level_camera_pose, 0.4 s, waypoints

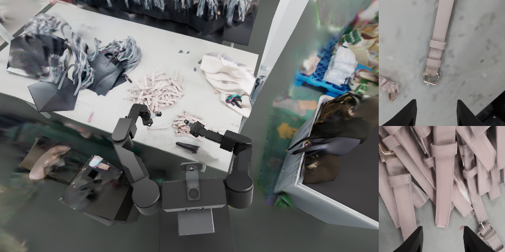R 35 1286 641, 10 93 34, 59 -34 73, 36. L -320 1251 687, 1 100 0, 26 0 -97, 36. Camera 1354, -2 88 47, 100 2 0
R509822410510593534559466573036 L420813422501600500526500403036

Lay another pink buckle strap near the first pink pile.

R511832412512594533558466574036 L420813422501600500525500403036
